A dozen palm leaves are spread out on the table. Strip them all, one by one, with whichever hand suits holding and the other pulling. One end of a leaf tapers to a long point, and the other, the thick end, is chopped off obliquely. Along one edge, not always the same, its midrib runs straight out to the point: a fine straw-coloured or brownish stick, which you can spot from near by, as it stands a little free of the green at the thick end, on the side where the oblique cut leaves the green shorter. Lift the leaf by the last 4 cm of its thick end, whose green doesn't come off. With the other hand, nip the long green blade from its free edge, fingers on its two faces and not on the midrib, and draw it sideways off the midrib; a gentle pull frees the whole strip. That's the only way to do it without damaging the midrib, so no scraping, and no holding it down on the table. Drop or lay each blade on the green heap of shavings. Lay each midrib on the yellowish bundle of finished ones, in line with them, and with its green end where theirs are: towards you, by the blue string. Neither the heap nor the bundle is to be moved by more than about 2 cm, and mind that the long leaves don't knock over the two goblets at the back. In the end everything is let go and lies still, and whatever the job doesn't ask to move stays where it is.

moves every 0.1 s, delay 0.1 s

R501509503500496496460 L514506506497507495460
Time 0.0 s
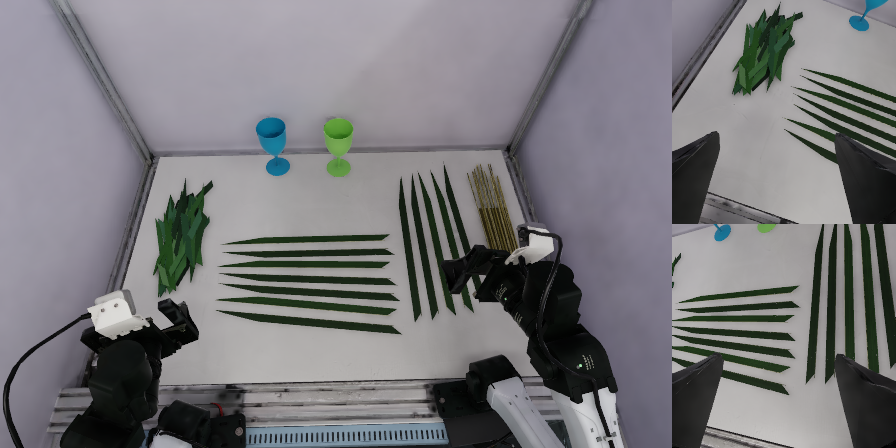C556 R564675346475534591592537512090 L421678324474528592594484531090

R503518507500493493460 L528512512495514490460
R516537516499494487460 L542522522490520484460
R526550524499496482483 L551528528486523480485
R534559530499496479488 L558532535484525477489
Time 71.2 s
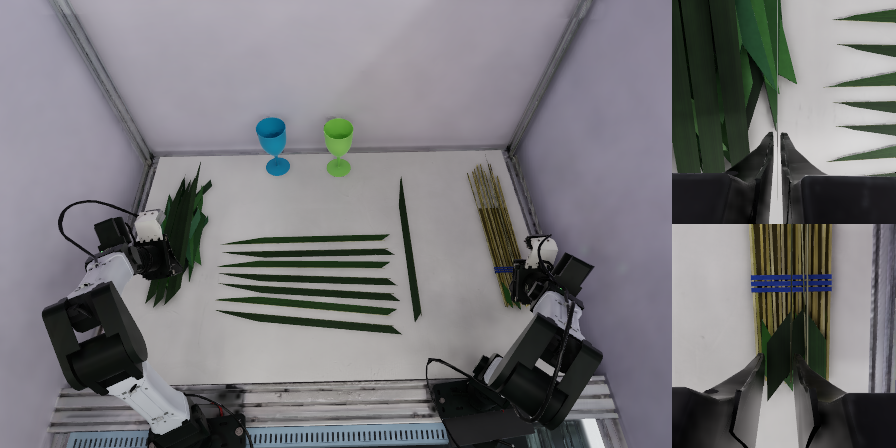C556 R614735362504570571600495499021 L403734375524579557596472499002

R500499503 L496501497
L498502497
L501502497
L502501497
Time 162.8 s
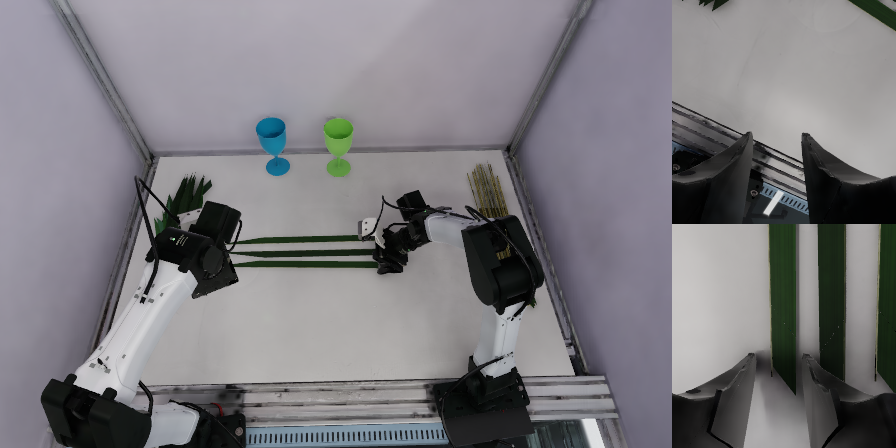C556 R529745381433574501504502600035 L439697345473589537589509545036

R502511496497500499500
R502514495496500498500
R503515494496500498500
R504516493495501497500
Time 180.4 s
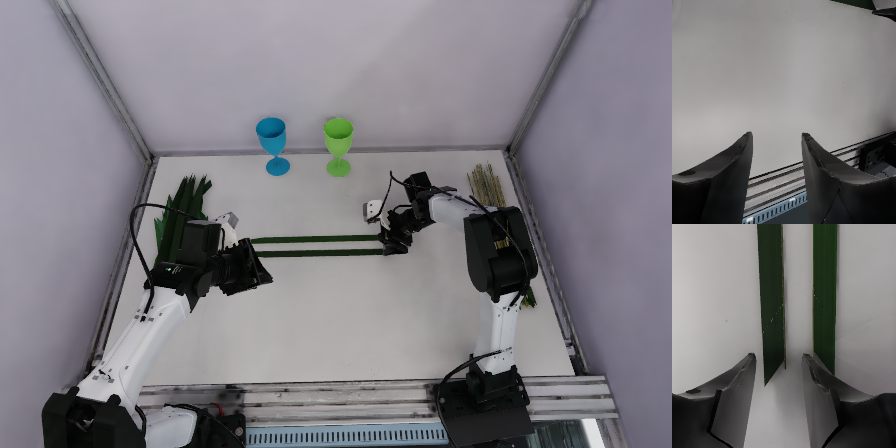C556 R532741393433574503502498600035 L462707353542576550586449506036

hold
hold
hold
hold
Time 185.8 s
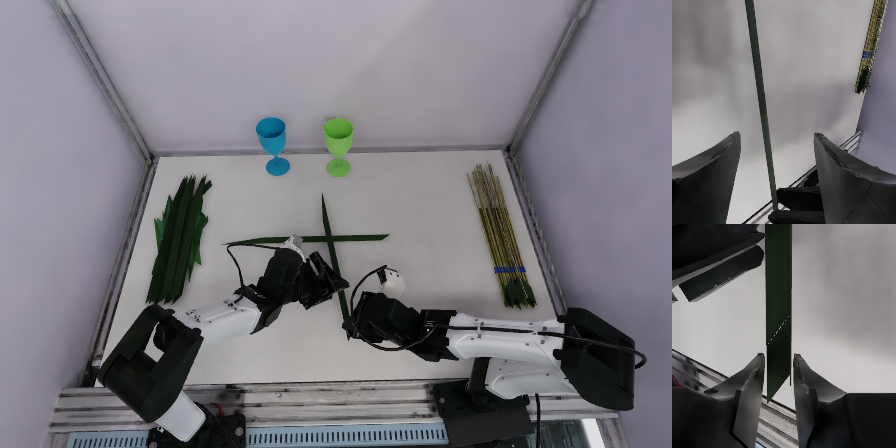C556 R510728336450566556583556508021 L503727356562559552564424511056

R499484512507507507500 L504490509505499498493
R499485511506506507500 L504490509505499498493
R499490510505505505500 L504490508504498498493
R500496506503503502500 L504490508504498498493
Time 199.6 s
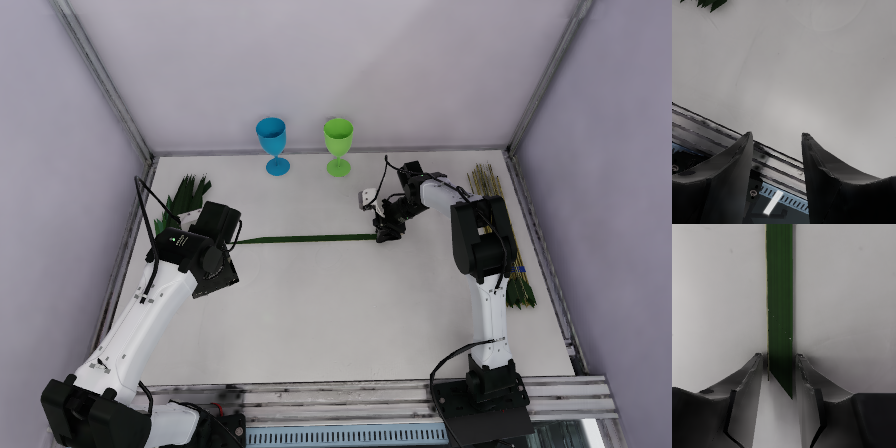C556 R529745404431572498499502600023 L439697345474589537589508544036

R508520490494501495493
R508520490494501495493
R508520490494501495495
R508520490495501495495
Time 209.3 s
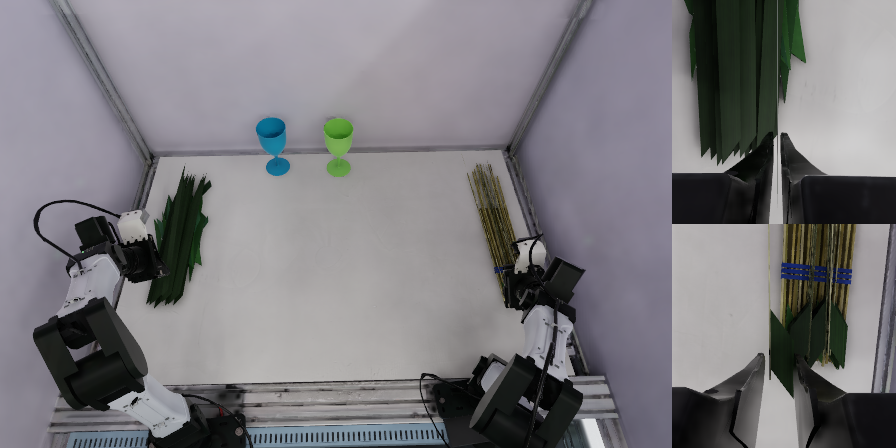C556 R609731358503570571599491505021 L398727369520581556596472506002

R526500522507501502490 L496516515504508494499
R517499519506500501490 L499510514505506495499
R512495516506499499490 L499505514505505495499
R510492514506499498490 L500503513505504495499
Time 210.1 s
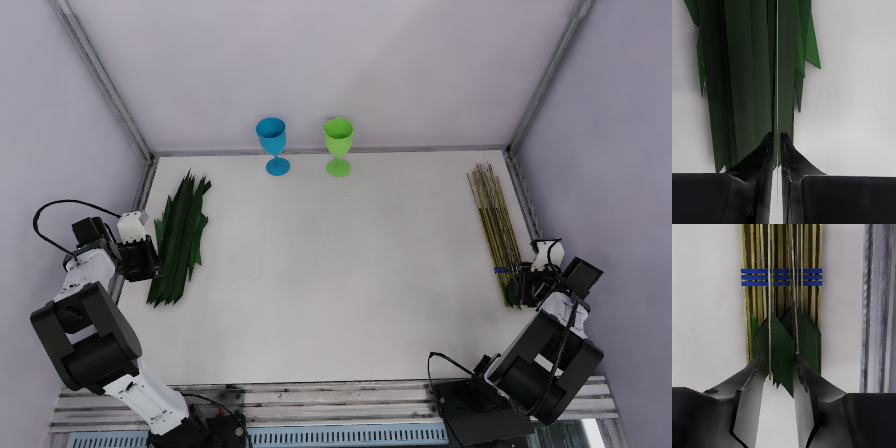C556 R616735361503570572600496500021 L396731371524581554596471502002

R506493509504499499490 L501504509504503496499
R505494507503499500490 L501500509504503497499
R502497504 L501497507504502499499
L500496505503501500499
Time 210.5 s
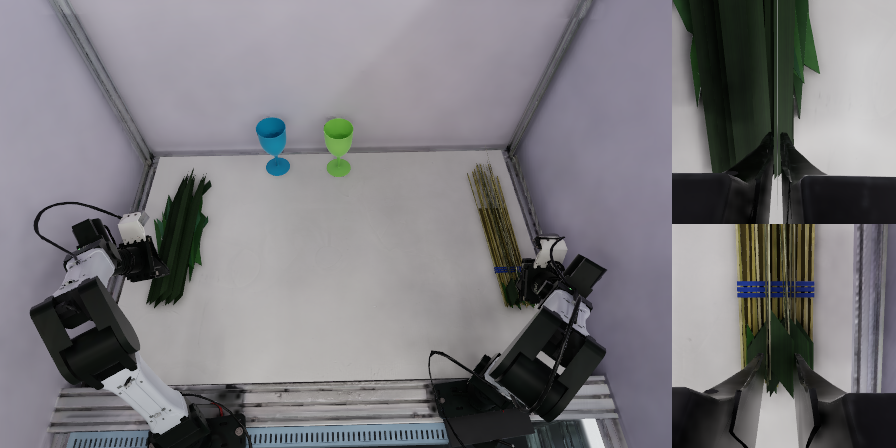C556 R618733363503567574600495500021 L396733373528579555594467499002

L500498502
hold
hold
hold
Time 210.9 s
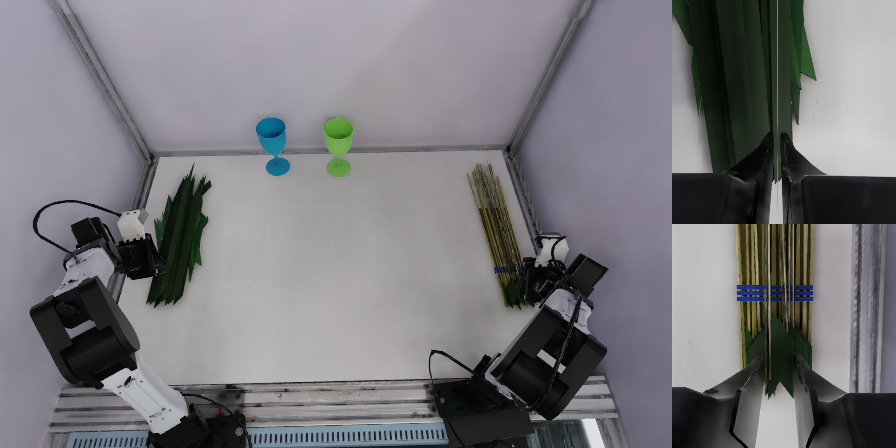C556 R618733363502567574600495501021 L396732374529577556594467497002

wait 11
R498508497497500502490 L501505498498500499499
R497515496495500504490 L502511497497500498499
R496518495494500505490 L502513496496500497499
R496518495494500505490 L503516496495500497499
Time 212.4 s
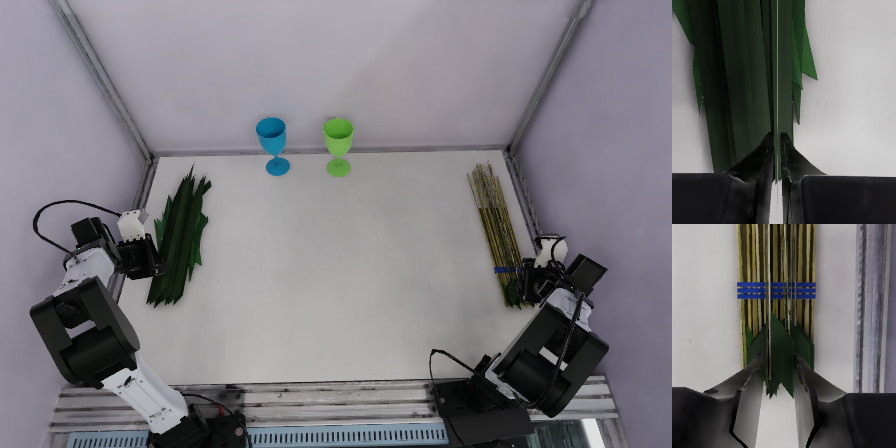C556 R618735363501568573600498501021 L396732374529578556594467498002

R498510497497500503514 L503516496496500497516
R499505498499500501507 L502515496496500497516
R499503498499500500505 L502512497496500498514
R500502499 L502512497497500498500
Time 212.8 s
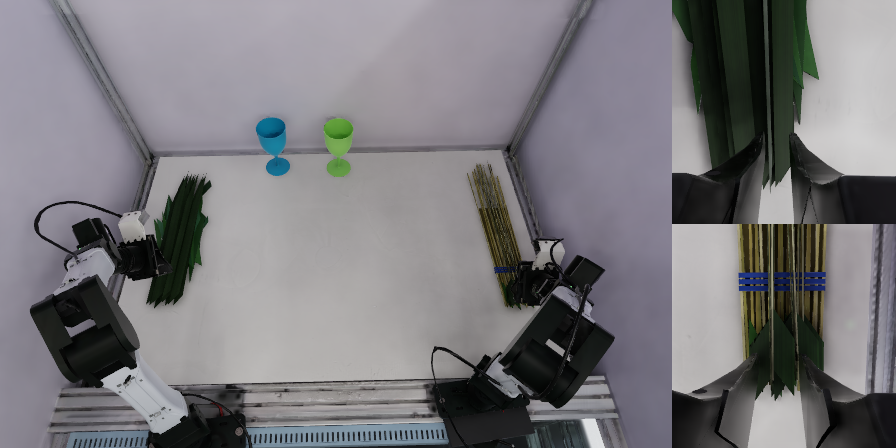C556 R617738362499571571600501501030 L396733374529578556594466498016

R500502499 L502512497497500498500
R500502499 L502512497497500498500
R500502499 L502511497497500498500
R498504493492501501500 L502507498498500498510
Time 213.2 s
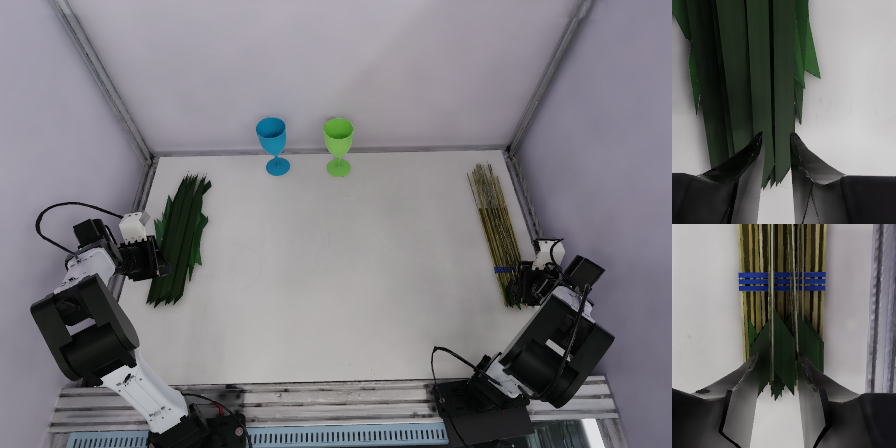C556 R617738362499571571600501501028 L396735374529578555594466498017

R497506488484502501500 L501503498499500499510
R495503490480501502500 L502499498499500499509
R495498493480500502500 L502497497
R493488491484500502508 L505487493497500498509
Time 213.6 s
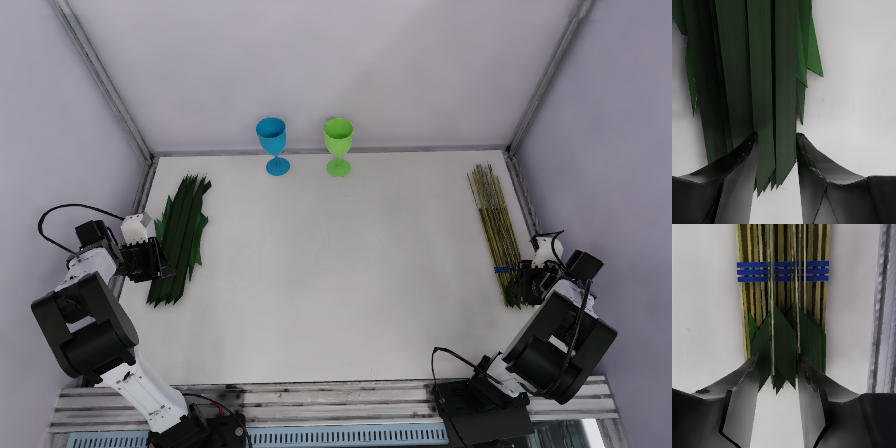C556 R617738361498578563600502501028 L396736373530579553594465499027

R493480487488501502508 L507477490496500497508
R490463482492501502507 L509457489497500498506
R487448480495501501500 L510437491
R488445483499501499500 L509430495504499502500
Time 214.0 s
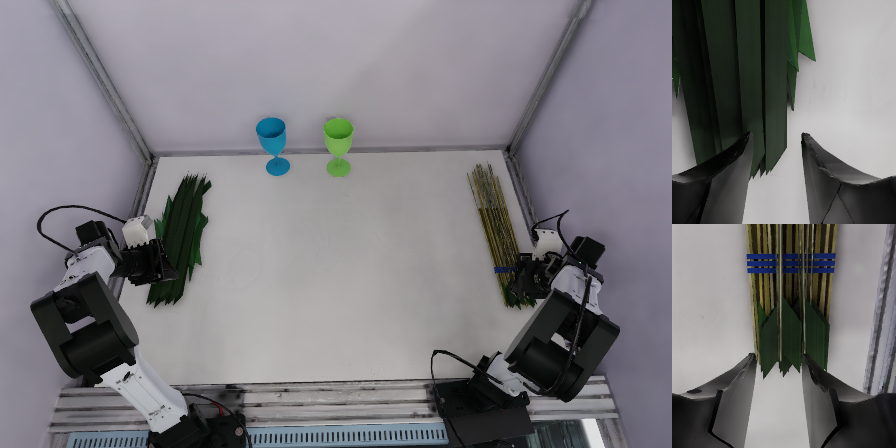C556 R615732360496583555600504501035 L398734370534581548592461502036

R488452484500501498500 L509433496506499504500
R489472486499501499500 L508451497505499503500
R491484488498501500500 L508468497503500502500
R495492492 L505479499
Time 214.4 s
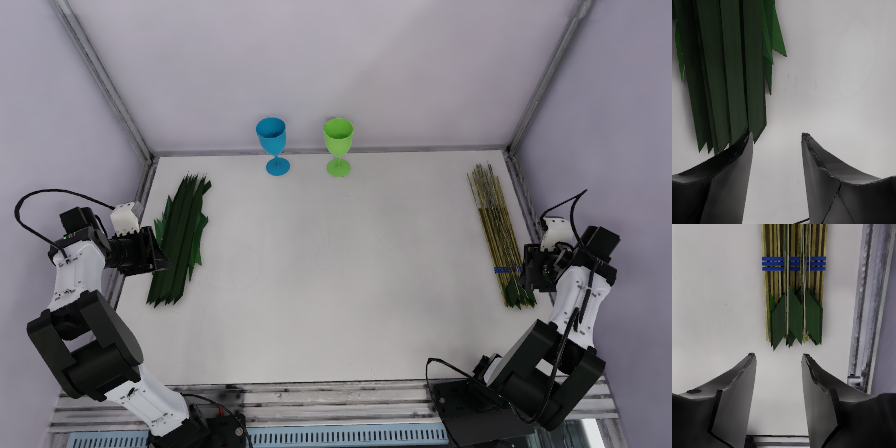C556 R613718358498582558600501501035 L399719369531580552593463500036

R498493495 L503482500503500502500
R500493498 L501482502504500502500
R500493499 L501481503504499502500
R501493499 L501481503504499502500
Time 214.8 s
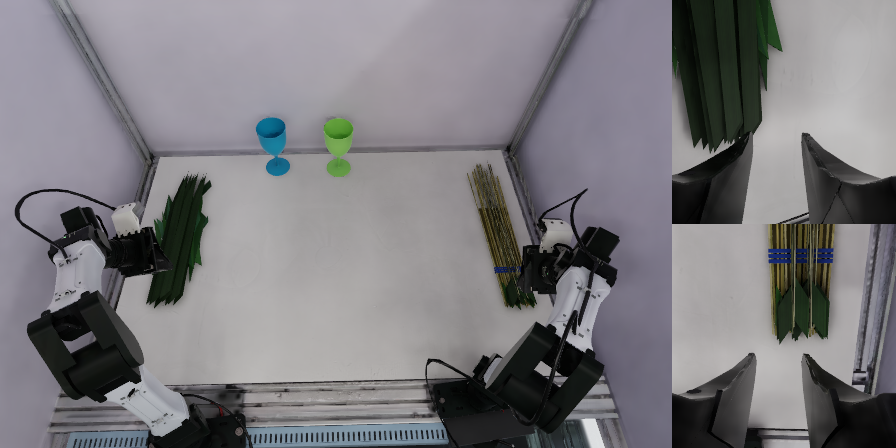C556 R612718356497582557600503501035 L400719368532580550593463500036

R501493499 L501482503504500502500
R500493499 L500483503504500502500
R500495500 L500486503503500502500
L500493502
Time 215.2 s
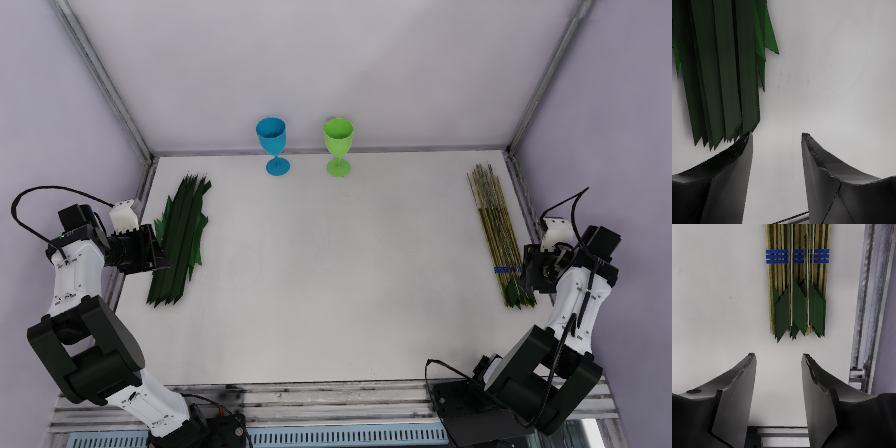C556 R613716356499582557600501501035 L400715368531579553593464500036

hold
L500504500
L499504499
L499503500
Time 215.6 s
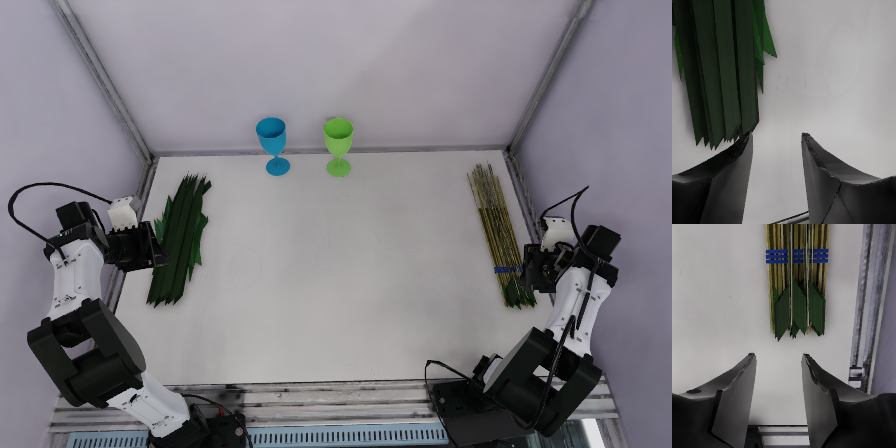C556 R612715356499582557600501500035 L401714369530579553594465499036

L499503500
L499503500
L499503500
L500503500
L500503500
L500503500
L499503500
L500503500
L500503500
L500503500
L500503500
L500502500
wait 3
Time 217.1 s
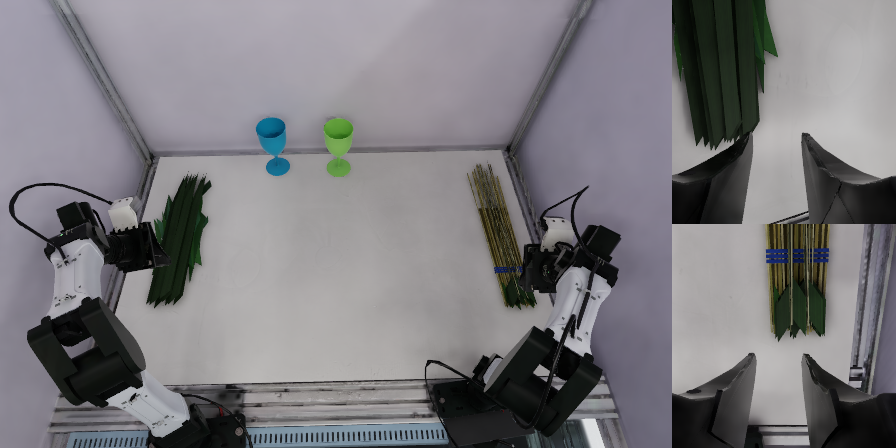C556 R612716356499582557600501500035 L401714369530579553594465499036

hold
hold
hold
hold
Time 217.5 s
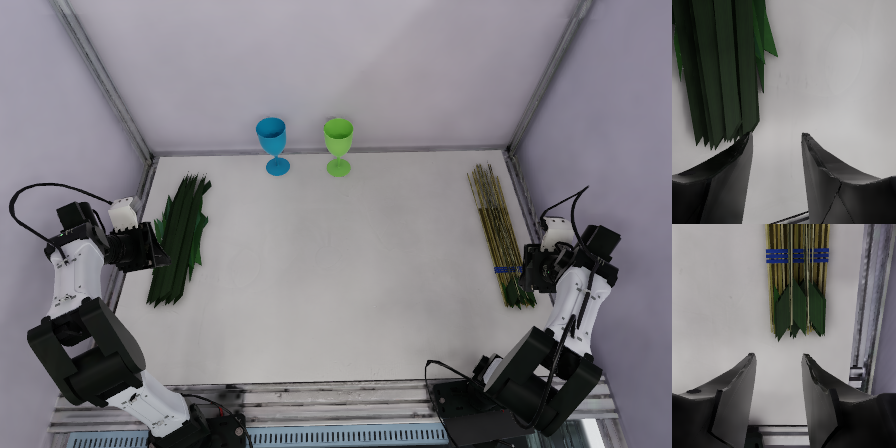C556 R612716356499582557600501500035 L401714369530579553594465499036

hold
hold
hold
hold
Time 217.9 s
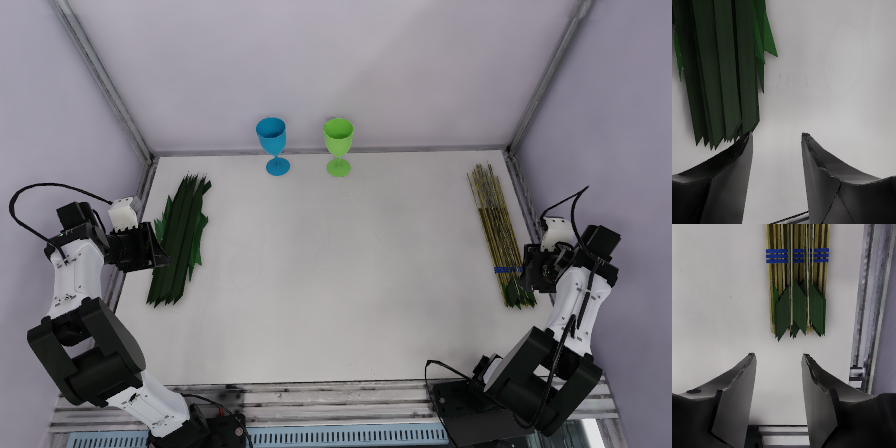C556 R612716356499582557600501500035 L401714369530579553594465499036

hold
hold
hold
hold
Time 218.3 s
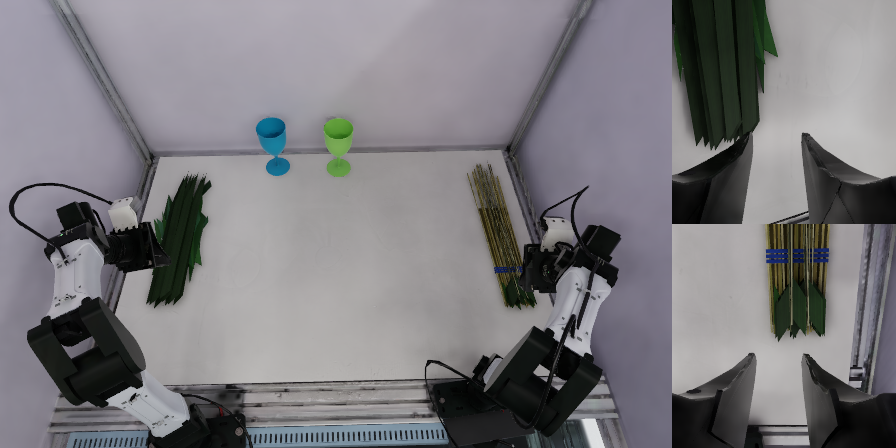C556 R612716356499582557600501500035 L401714369530579553594465499036

done
